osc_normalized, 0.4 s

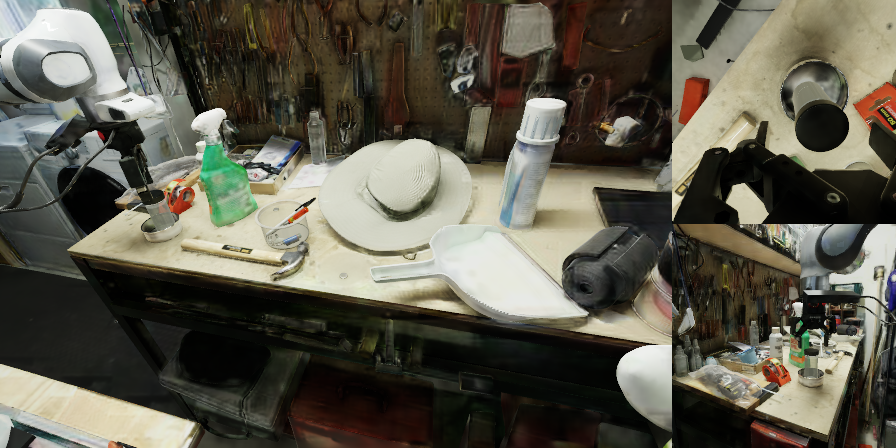R 471 -20 119, -1 0 -100, 75 66 -1, 88. Camera -21 -633 450, 77 27 -57, 28 -96 -8

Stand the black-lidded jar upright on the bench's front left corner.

[0.003, 0.003, -0.097, -0.001, 0.004, 0.000, -1.00]
